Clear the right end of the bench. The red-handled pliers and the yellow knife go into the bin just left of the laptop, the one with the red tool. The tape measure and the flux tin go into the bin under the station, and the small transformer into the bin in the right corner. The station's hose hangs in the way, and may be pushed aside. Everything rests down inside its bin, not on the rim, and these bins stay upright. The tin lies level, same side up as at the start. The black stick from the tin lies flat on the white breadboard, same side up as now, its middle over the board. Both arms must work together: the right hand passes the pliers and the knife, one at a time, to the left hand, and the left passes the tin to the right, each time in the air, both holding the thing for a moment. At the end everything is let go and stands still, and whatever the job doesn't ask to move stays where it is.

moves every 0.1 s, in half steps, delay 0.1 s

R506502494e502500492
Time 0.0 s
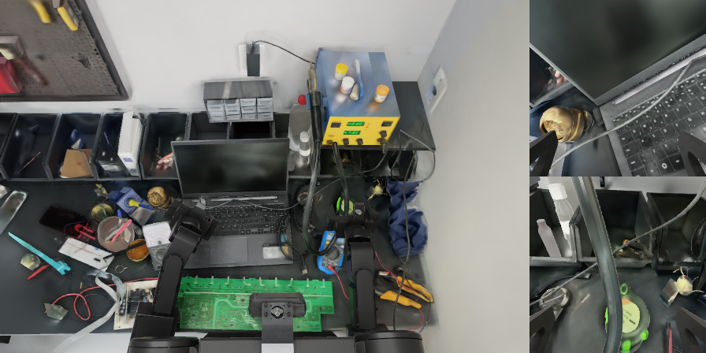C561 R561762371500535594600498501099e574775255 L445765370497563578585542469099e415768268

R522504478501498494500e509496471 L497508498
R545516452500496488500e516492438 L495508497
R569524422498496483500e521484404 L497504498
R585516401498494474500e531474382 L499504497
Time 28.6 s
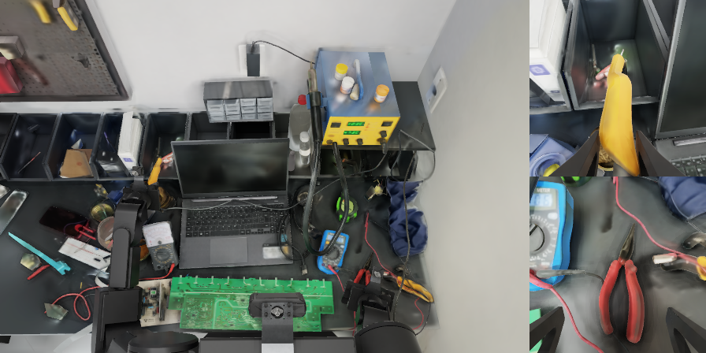C561 R570777315514575564597502476083e553764210 L412759389506557582600500492029e398755275

R502514497
R502514497
R502510497
R501506498
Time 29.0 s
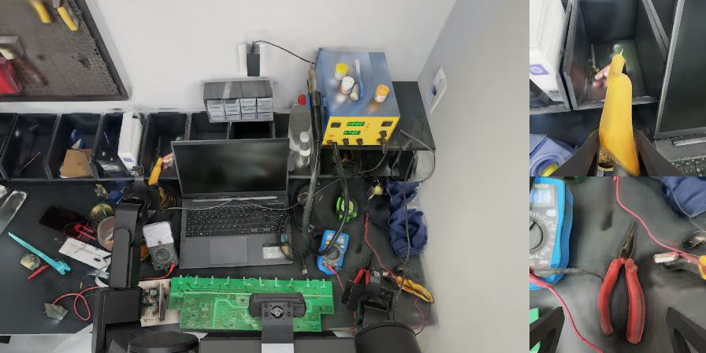C561 R570778315514576563597502477083e553764210 L412759389507557582600500492029e398755275

R499504497
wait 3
R503512502 L500508521
R508524507 L499514538
R508534507e534500501 L498524565497502501490
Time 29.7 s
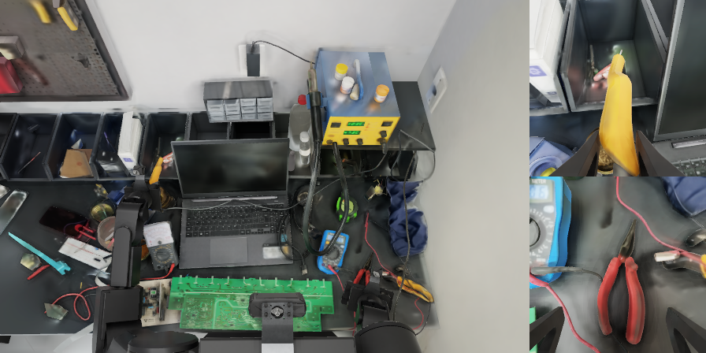C561 R571780316514577563597501477083e554764210 L412760391507557582600500492029e398755277

R507536508e538498501 L496530578
R499538506 L493536583495502502490
R497542505 L495540579493502501490
R498540503 L493540574492502502490
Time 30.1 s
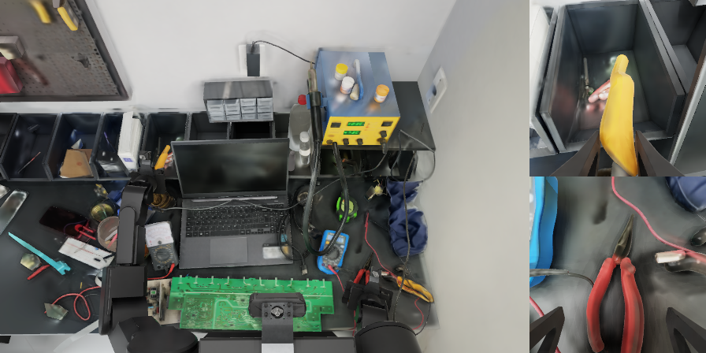C561 R572787317515576563597500477083e560764210 L413764406509557582599500488028e401752290

R496536503e524498502 L496540569490502501490
R496526503e530498503 L495538562490502501490
R495518502 L497538558490502501490
R497508501 L498538549490502501490
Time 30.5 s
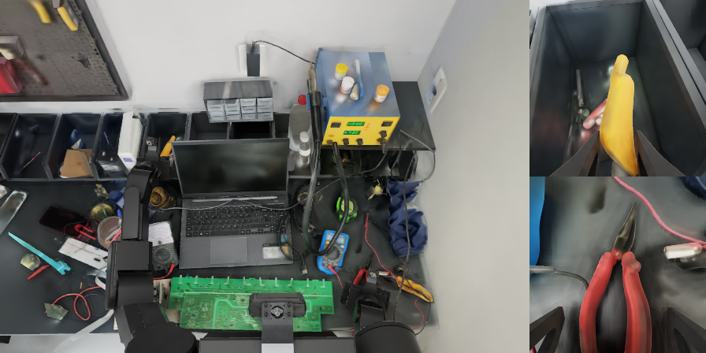C561 R573792318515577563597500477083e563764210 L414770420511560579599501485028e404745304

R496504500 L502540542488502500490
R495500502 L501544528487502502490
R496500500e520498502 L502548517487502502490
Re524498502 L500550509486502501490
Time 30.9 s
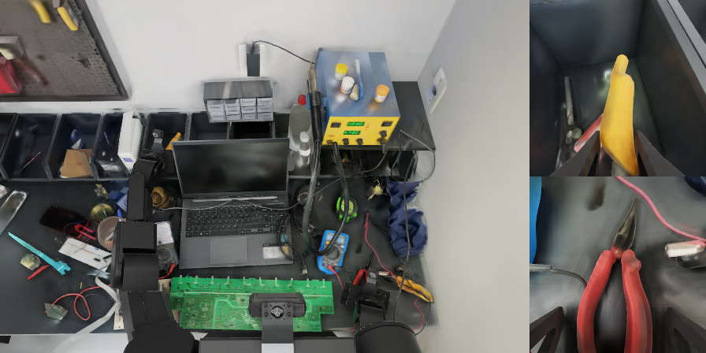C561 R572793318515577562597500477083e564764210 L416776428513565575598501482028e408739314

L502548505485500503490
L502540505489500503490
L506536506490502501490
L499526502492500502490
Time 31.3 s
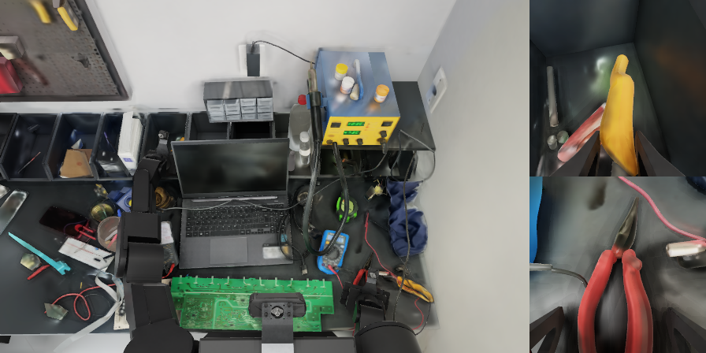C561 R572793318514577562597500478083e566763210 L418784430514570570598500480028e411735320

L496512500
L493506496
L495504497
L495502497
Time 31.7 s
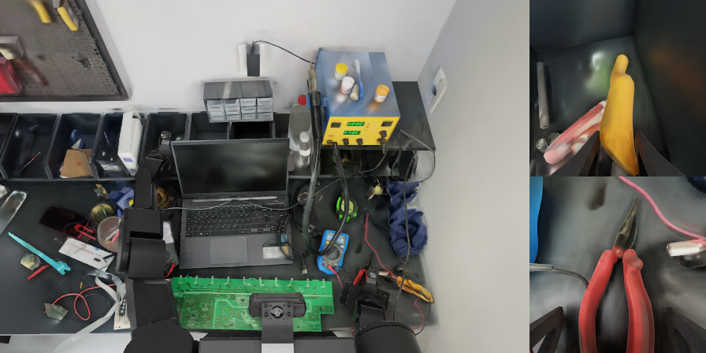C561 R572793318514577562597501477083e566764210 L418786430514572568598500480028e412733322

L495504497
L494502499
L495502497
L494502499
hold
L496500500
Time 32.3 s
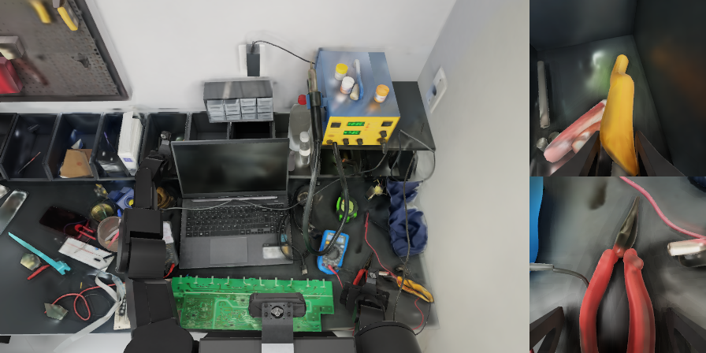C561 R572793318514577562597501477083e566763210 L418787430513572568598500480028e412733322

hold
hold
hold
R500500500500502500460 L500498500500500500515
R500500500500502500460 L500498500500500500515
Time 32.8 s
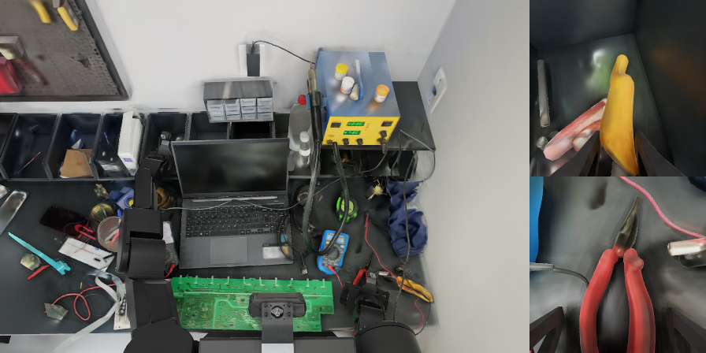C561 R572793318514577562597501477076e566763210 L418787430513572568598500480029e412733322

R499500502500500500472 L499498502501500498512
R501500503500500500485
R502500501500502500485
R501498503500502500485
